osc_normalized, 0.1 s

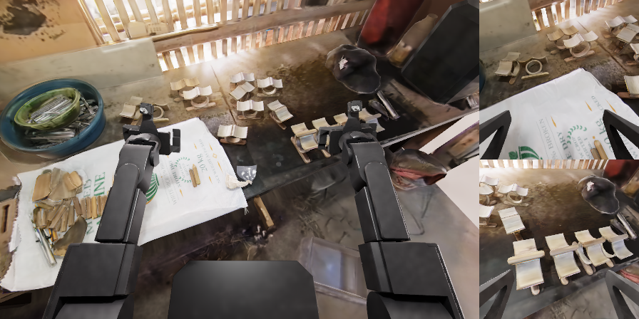R 614 -276 224, 85 -10 -52, -2 -99 16, 99. L 611 262 214, 85 6 -52, 0 -99 -13, 99. Base. Camera 218 24 726, 50 -1 -87, 0 -100 1

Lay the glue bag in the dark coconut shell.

[0.000, 0.000, 0.000, 0.000, 0.000, 0.000, -0.98, 0.000, 0.000, 0.000, 0.000, 0.000, 0.000, -1.00, 0.030, 0.002, -0.014]
